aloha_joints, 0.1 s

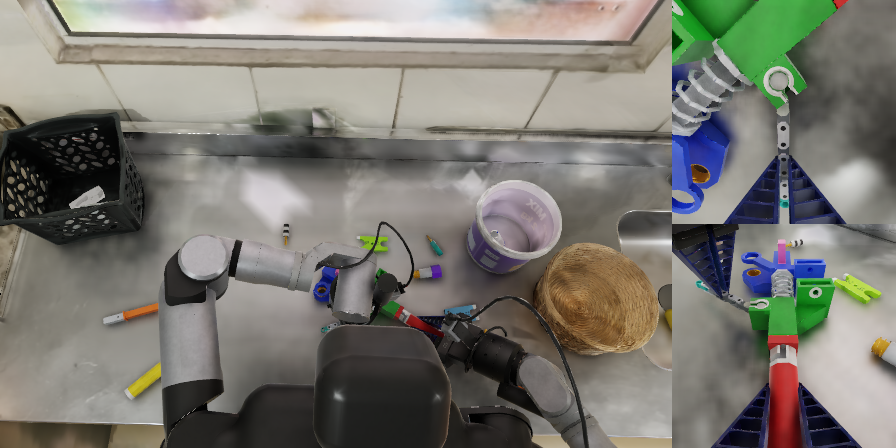R joints 23 -61 5 -127 72 -34 17, 273 -161 28, 45 78 -43, 86 -50 0, 24. L joints -94 35 -80 -109 86 82 60, 274 -1 34, 1 -2 -100, -92 -39 0, 9. Camera 7 32 1181, 40 0 -92, 3 -100 1
[-1.646, 0.605, -1.389, -1.898, 1.496, 1.426, 1.047, 0.08, 0.407, -1.068, 0.079, -2.215, 1.250, -0.595, 0.304, 0.23]

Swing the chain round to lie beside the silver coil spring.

[-1.647, 0.623, -1.389, -1.861, 1.504, 1.420, 1.293, 0.00, 0.407, -1.068, 0.079, -2.215, 1.250, -0.596, 0.304, 0.00]
